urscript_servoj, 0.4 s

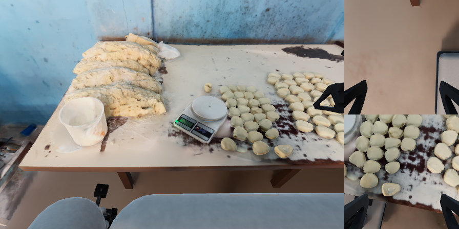R joints -69 106 -67 -125 86 42 -5, 391 -366 218, 50 10 -86, 22 -98 1, 89. L joints 52 28 16 -129 2 54 -3, 238 339 -227, 32 22 -92, -1 -97 -24, 89. Torso joints 704. Base. Camera 62 60 515, 70 -1 -72, -1 -100 0
servoj([-1.2114, 1.8545, -1.1704, -2.1785, 1.5065, 0.7373, -0.0865]) # right
rq_move(3) # right
servoj([0.9159, 0.4946, 0.2846, -2.2587, 0.0401, 0.9404, -0.0584]) # left
rq_move(2) # left
set_torso([0.704])
set_base([0.000, 0.000, 0.0000])

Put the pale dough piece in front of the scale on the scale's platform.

servoj([-1.2069, 1.8466, -1.1804, -2.1996, 1.5071, 0.7290, -0.0615]) # right
rq_move(83) # right
servoj([0.9165, 0.4946, 0.2853, -2.2597, 0.0401, 0.9415, -0.0608]) # left
set_base([0.000, 0.000, -0.0001])
